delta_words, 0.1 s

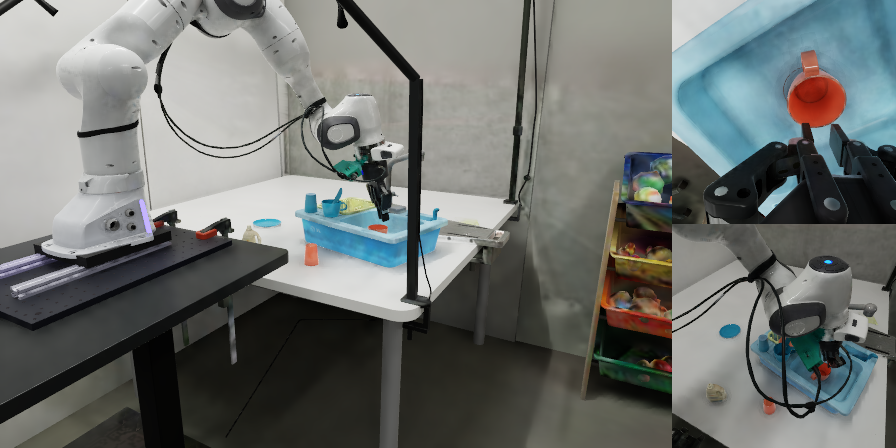R 135 356 1323, 21 97 8, -29 -2 96, 23. Camera 468, 0 28 96, 100 0 0

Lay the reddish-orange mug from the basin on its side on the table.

R left 9 down 6 near 4 tipaway 1 ccw 4 tipright 7 open 41
